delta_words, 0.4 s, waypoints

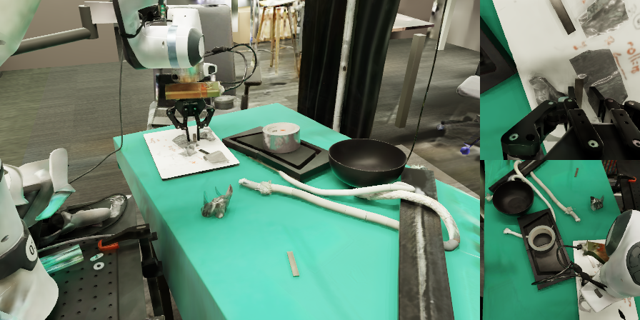R -136 492 984, 3 100 -5, -99 2 -13, 20. Camera 493, 0 50 86, 100 0 0

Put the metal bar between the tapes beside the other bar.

R right 1 up 1 near 3 tipaway 0 open 1
